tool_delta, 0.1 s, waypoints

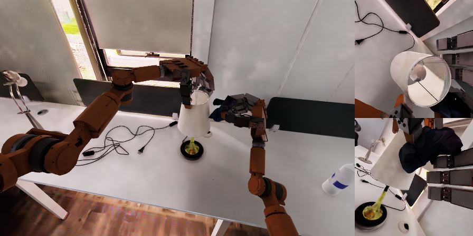R 205 455 560, -93 26 27, -36 -47 -80, 46, tips -133 -49 135, -156 -112 127, -121 -131 129, -98 -157 116. L 59 414 596, -9 97 -22, 22 24 95, 80, tips -128 41 142, -187 154 120, -156 177 123, -114 188 116. Base. Camera 786, 0 66 75, 100 0 0

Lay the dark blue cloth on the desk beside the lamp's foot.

R492499521494500508499t500501501i500500500m500500500r501501500 L500500500500500500498t500500500i499501501m500500500r500500500 B500500500
